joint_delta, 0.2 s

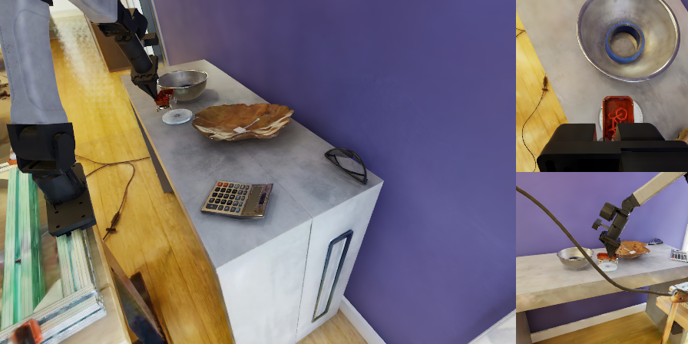R joints 51 116 79 -26 0 -9, 282 339 88, 29 36 -89, 86 -51 7, 2. Camera 118 -530 433, 41 65 -64, 83 -56 -4

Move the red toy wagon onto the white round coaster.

R473498476562478469498
